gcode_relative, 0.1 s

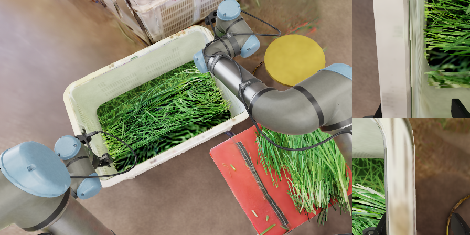R 844 -132 302, 12 6 -99, 33 -94 -2, 77. L 396 414 309, -3 3 -100, 33 -94 -4, 77. Camera 147 -21 1496, 33 9 -94, -10 -99 -13

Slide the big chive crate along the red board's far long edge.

T1 G91 G1 X-0.2 Y-0.6 Z-1.0 A0.0 B0.0 C0.0 S77.2
T2 G91 G1 X-0.7 Y1.2 Z0.1 A0.0 B0.0 C0.0 S77.2
